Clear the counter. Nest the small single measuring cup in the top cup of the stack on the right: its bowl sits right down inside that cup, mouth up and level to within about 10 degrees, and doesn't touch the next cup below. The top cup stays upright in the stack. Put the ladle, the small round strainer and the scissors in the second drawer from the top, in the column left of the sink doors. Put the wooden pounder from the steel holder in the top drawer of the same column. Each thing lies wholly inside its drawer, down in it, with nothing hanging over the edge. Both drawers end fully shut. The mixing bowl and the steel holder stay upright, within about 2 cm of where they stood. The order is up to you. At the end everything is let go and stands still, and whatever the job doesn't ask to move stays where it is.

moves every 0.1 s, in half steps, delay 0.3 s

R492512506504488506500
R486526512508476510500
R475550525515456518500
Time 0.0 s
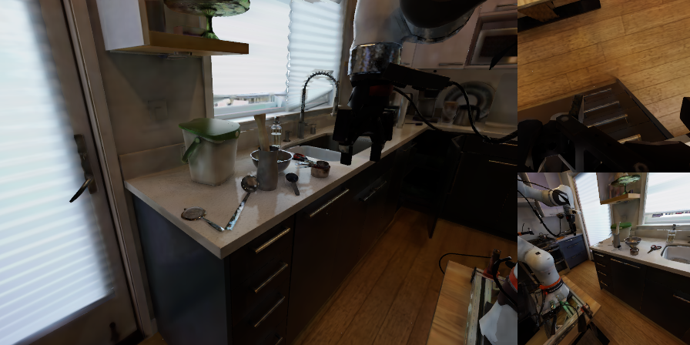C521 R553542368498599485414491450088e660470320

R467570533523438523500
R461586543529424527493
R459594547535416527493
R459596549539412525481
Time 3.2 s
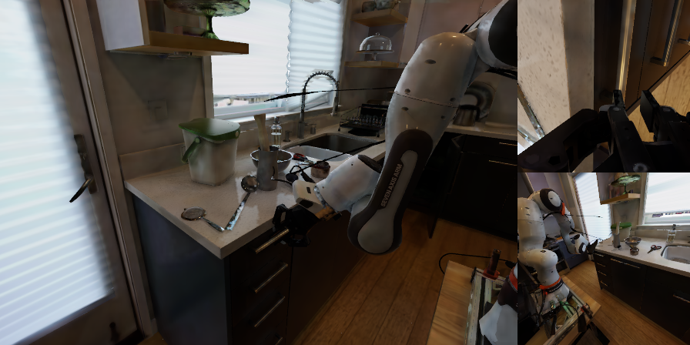C521 R513611401442577527558562447022e602480359

R457556525
R457558525
R459556523
R470540517
R480524511
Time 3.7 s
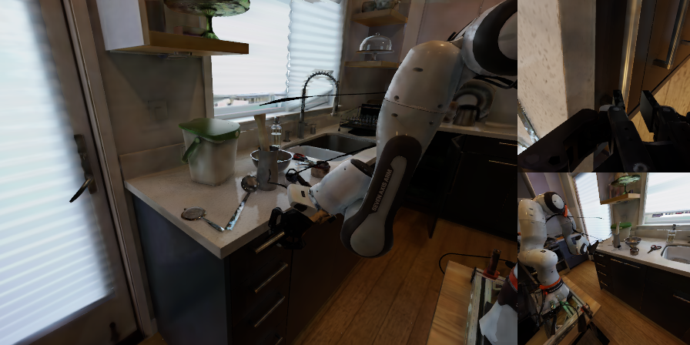C521 R510615403443577527558562447022e598483361

R490510506
R494502504
R496500504498502500477
R498502504498502500477
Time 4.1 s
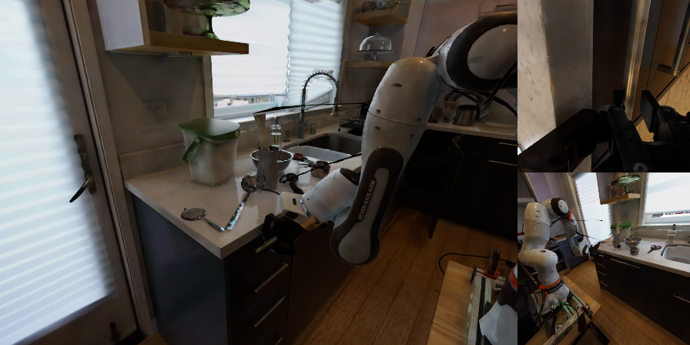C521 R506621405443577527558562447023e592488363

R498504502498502500479
R500504502498502500487
R520504483496502496487
R537504467494504494487
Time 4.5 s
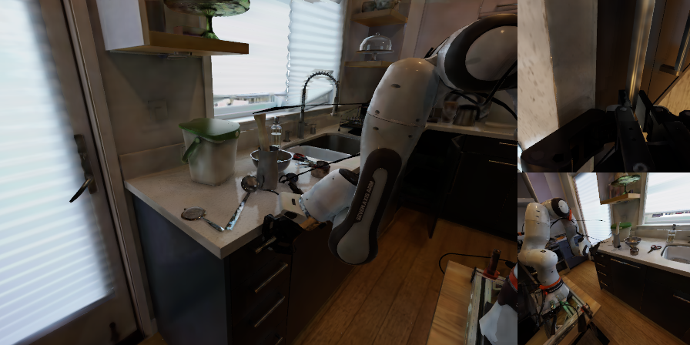C521 R505621405442577527558562447012e592489363

R576506430488504486490
R613506395481504477490
R650506362475504469490
R677508337471506461490
R693508322469506455490
R701508316469506451490
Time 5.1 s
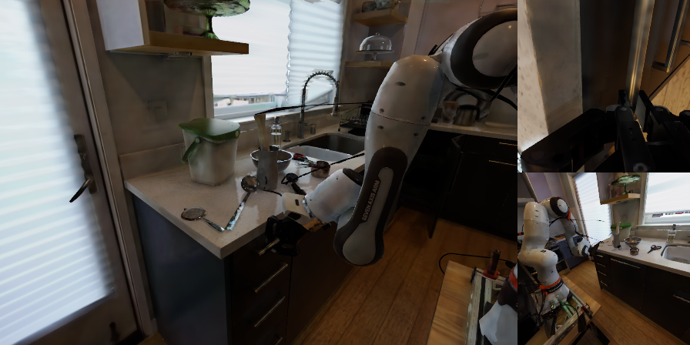C521 R509621401444579525559560446013e595486361

R697508318471506453490
R693508324471504453490
R668508347475504461490
R642508372479502467490
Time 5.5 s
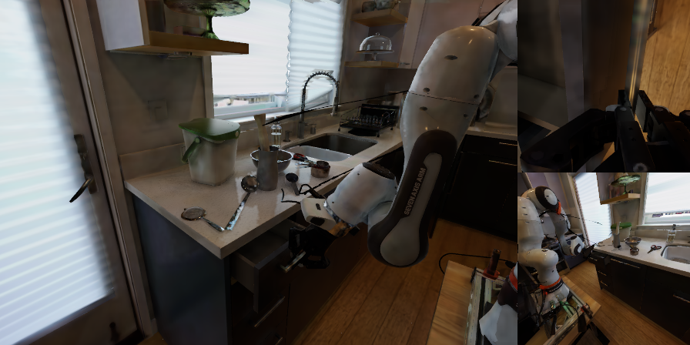C521 R528620383458589517566543439013e607476353

R603508409485502476490
R570508438491502482490
R549508461494502488490
R535508471496502490490
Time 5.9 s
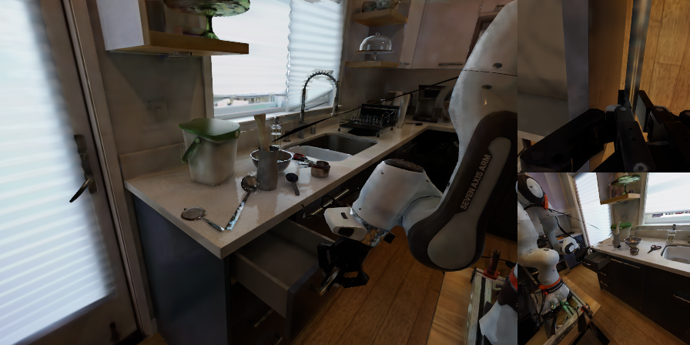C521 R546620366472596509571527435013e621469345

R531508477496502490490
R531508477496502490490
R529508477496502490490
R527508479496502492490
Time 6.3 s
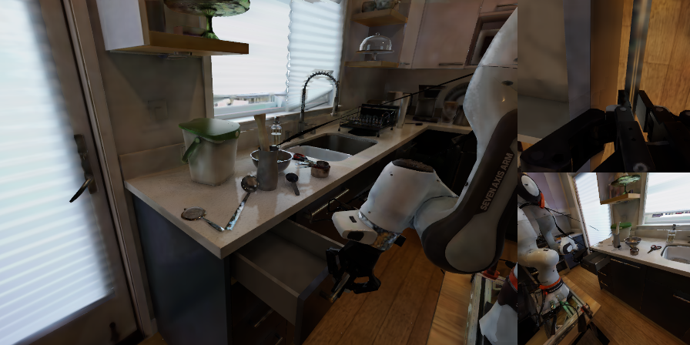C521 R550620362474596507571524434013e625468344

R527508479496502492490
R527508481496502492514
R525506481498502494511
R527482481496502494511
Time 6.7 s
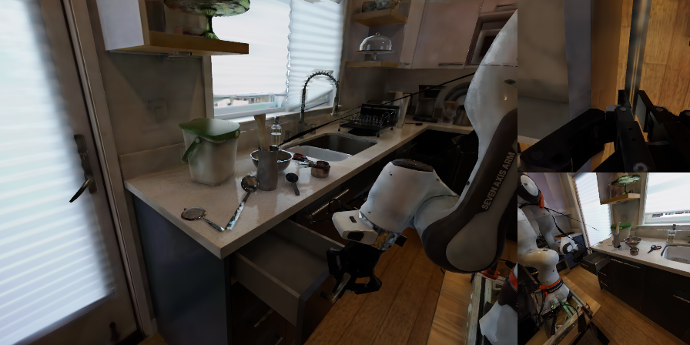C521 R550620362475597507571523434013e626468343

R524456483498502494500
R520418493498498492500
R514386506498494494500
R505356546506480494500
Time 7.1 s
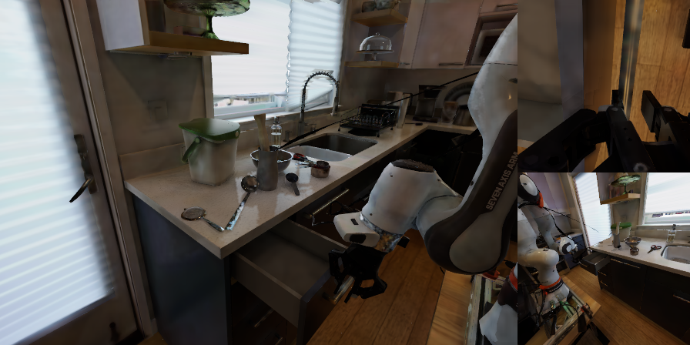C521 R553621360478597505572520434024e629468342

R494338582512464494500
R482346629518456495507
R475362661520452497507
R469390681522454497510
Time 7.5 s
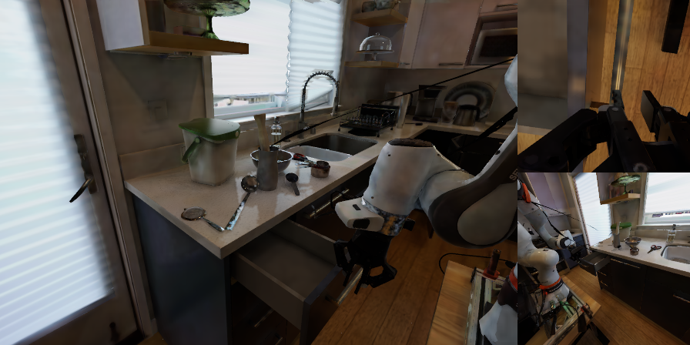C521 R556609359486599503577513438024e645466338

R465412689522454495500
R461428693522456493500
R458438697522456491500
R454448701524458489500
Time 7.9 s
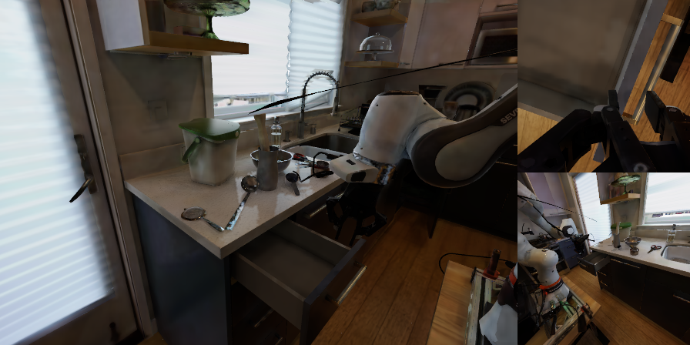C521 R554590378487599508589516458033e658468336

R452456707526460489500
R450468712528460485500
R450480716532460485500
R448494718536462483500
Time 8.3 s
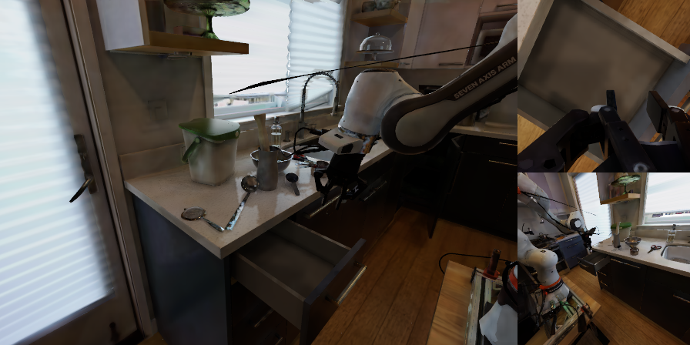C521 R550580403486598516596517479035e652467340

R446506720542462483500
R446522714542464483500
R448536706540466483500
R455544671532474487500
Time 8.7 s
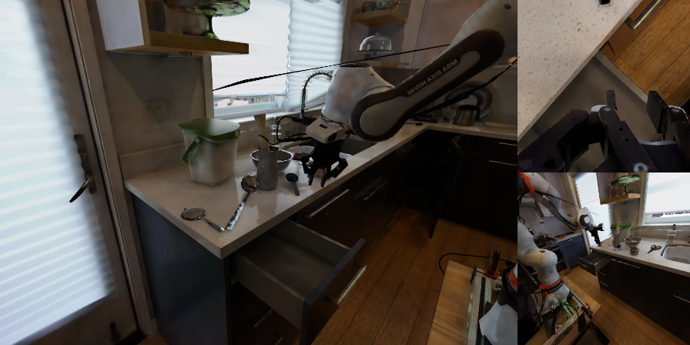C521 R546577429489596527599511499035e639467347

R462548641526480491500
R471534599518486495500
R478516569512490498500
R481500549508492500500
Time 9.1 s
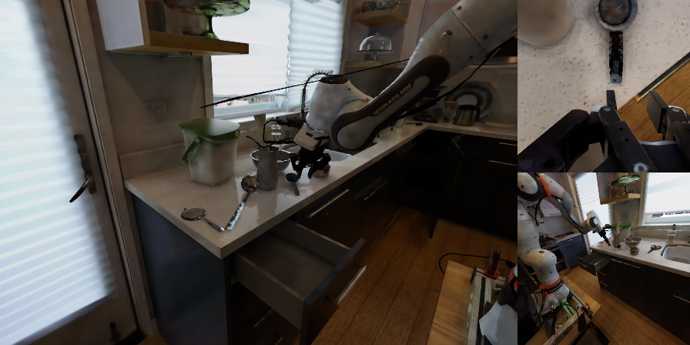C521 R541581452492591540599503513035e625470356

R485490540508494502500
R489490536508494502500
R493492534508494502500
R495496530506496502500
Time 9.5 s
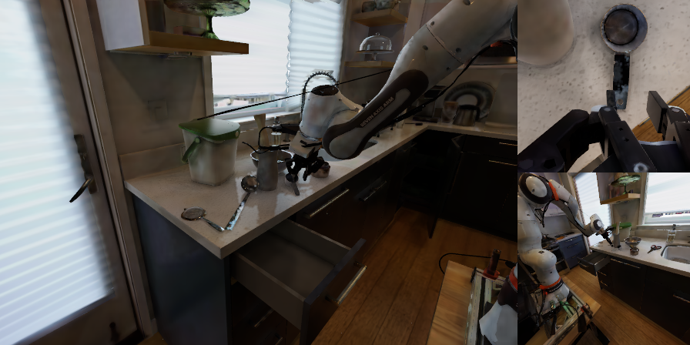C521 R539586458493590543599500516035e619473361

R497500522
R496502514
R496502504
hold
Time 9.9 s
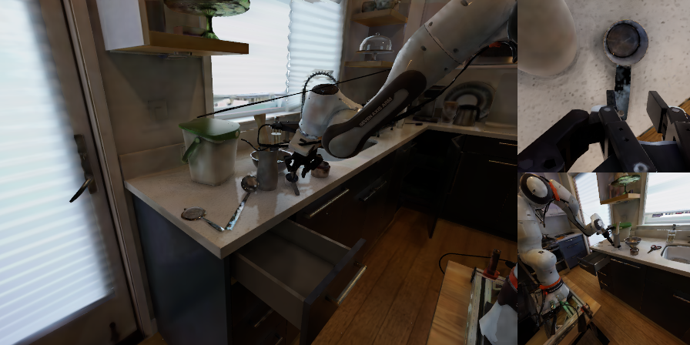C521 R538584461492589545598500518035e618473361

hold
R500498496
R502498496
R502498496
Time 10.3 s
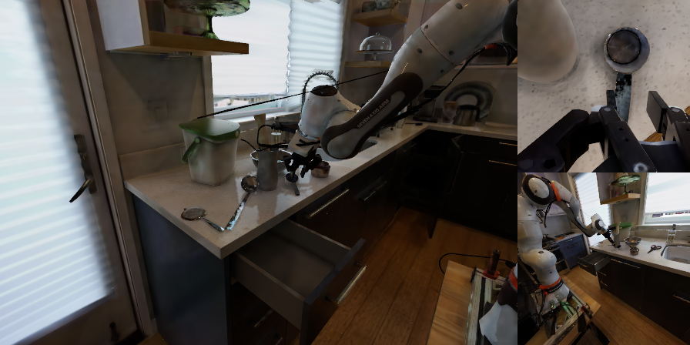C521 R537585463491589546598500519035e617474362

R502498496
R502498496
R502498496
R502498496
R502498496
R502498496
R502498496
R502498496
R502498496
R502500496
R502500496
R502502496
R502502496
R502518502
R500536510500504500500
R497556522
R493572534500506500500
R491574542
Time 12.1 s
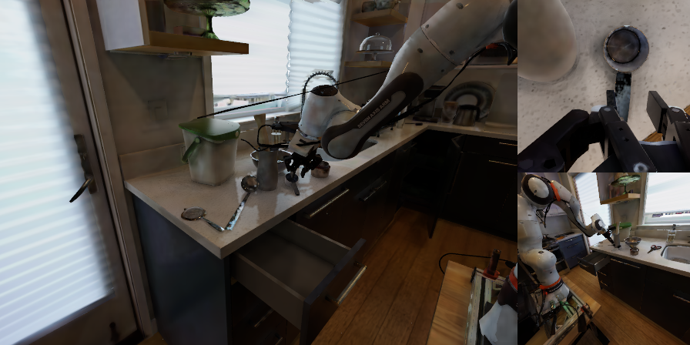C521 R538585462492589545598500518035e617474362

R489570548
R487546544
R485528538
R485514530
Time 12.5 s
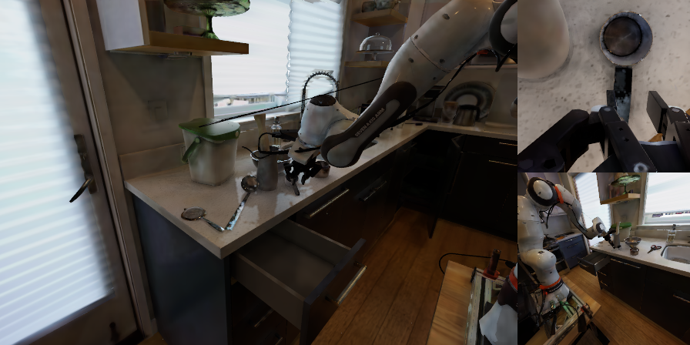C521 R539593463493589544599500517035e614476364

R487506526
R489506524504502502464
R489510524502502502464
R491512520502500502467
